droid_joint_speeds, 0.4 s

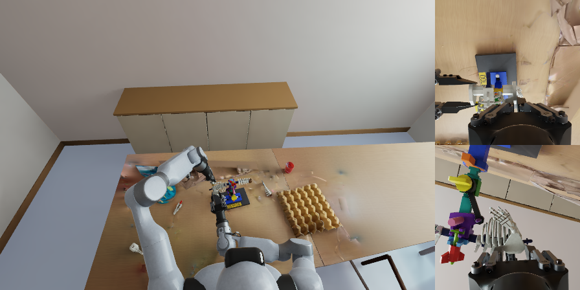R joints -27 70 -53 104 -151 13 -74, 528 65 204, 99 16 1, -15 95 -29, 38. L joints -57 -71 116 -68 96 -18 -51, 604 67 208, 7 -37 -93, 98 19 0, 6. Camera -54 53 1290, 66 -1 -75, -4 -100 -2

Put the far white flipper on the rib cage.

[0.00, 0.00, 0.00, 0.00, 0.00, 0.00, 0.00, 1.00, -0.04, 0.03, 0.00, -0.10, -0.01, -0.02, 0.05, 1.00]
